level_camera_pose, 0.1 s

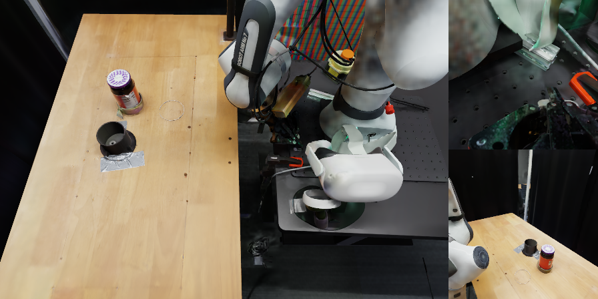R 225 743 405, 63 65 -43, -57 -1 -83, 1. Camera 761, 1 89 46, 100 -1 0
R556686351563565457443499417001

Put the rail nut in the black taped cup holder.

R556685351563564457444500417001
